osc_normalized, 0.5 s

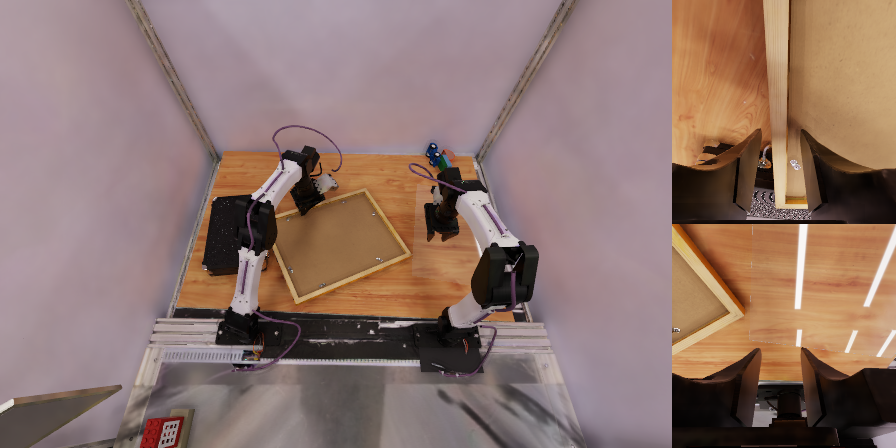R 285 -287 121, 16 1 -99, 0 -100 -1, 42. L 430 165 69, 6 -9 -99, -90 -44 -1, 40. Camera -167 14 959, 51 2 -86, 1 -100 -2

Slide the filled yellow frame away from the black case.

[0.000, 0.000, 0.000, 0.000, 0.000, 0.000, 0.09, 0.008, -0.007, 0.003, 0.008, 0.047, 0.010, 1.00]
